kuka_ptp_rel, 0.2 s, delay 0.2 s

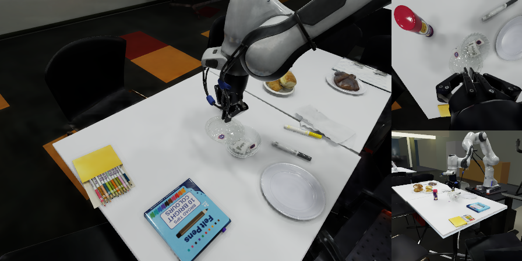R joints -8 29 20 -114 -14 140 -64, 591 115 137, -3 -1 -100, -99 12 3, 14. Camera 250 526 597, 53 -46 -71, -59 -80 7

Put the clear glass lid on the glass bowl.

PTP_REL {A1 -0.82, A2 -0.70, A3 -0.35, A4 -2.13, A5 -0.47, A6 1.46, A7 -0.67}
GRIP(0.0)
